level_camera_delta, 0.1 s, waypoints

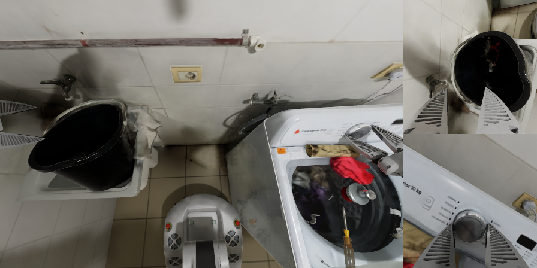R 610 479 189, -1 52 85, 84 -45 29, 73. L -468 357 166, -12 88 45, 13 47 -88, 78. Camera 560, 1 93 36, 100 -1 0

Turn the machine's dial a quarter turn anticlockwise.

R500500500501495491517 L500499500499500500502
